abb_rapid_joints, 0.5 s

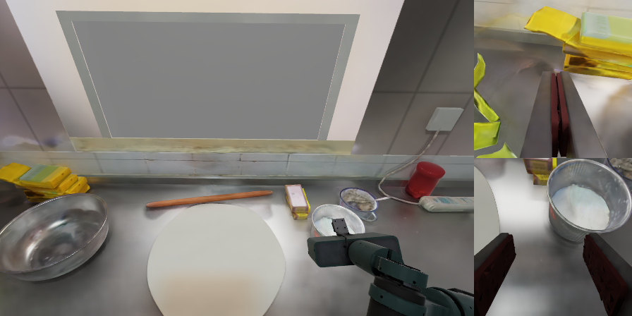R joints 146 -83 22 120 8 -121 -114, 502 -239 179, 69 -10 -72, 1 -99 14, 43. L joints -93 -43 63 -92 -54 46 10, 606 822 195, 87 16 -47, 18 -98 0, 0. Base. Head 0 34. Camera 153 2 663, 83 0 -56, 1 -100 1
T_ROB_R: MoveAbsJ [145.8,-82.9,21.5,120.3,7.6,-121.0,-114.4], vmax, fine, tool0;
T_ROB_R: g_MoveTo 43.4;
T_ROB_L: MoveAbsJ [-92.7,-43.3,62.7,-91.9,-54.0,46.3,9.9], vmax, fine, tool0;
T_ROB_L: g_MoveTo 0.0;
Set_base [0.0,0.0,0.0];
Set_head [0.0,33.9];

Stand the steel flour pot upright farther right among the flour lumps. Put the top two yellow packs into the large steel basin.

T_ROB_R: g_MoveTo 43.3;
Set_base [24.2,-3.4,0.0];
